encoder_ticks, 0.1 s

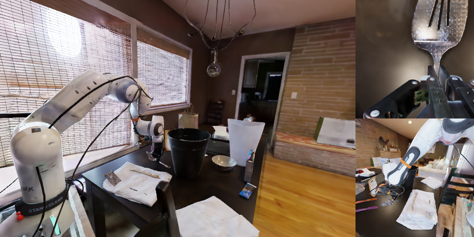R joints 2 45 16 -101 -20 143 115, 623 187 14, 0 0 -100, 100 8 0, 11. Camera 8 -625 549, 69 69 -20, 71 -70 3
2069,2560,2227,893,1822,3681,3355,11

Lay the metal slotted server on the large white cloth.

2059,2536,2236,879,1827,3670,3347,0
